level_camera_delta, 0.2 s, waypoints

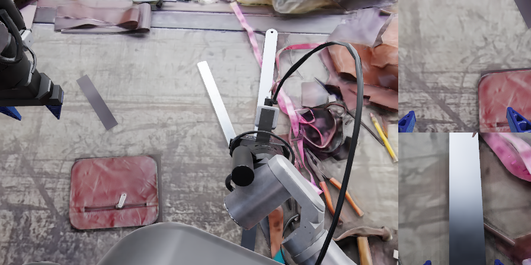R 136 842 299, 11 75 65, 99 1 -17, 51. L -317 707 301, 0 100 -4, 100 0 3, 75. Camera 861, 0 94 35, 100 0 0

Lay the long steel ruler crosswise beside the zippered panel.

R500503501500499499499 L500500500500500500501
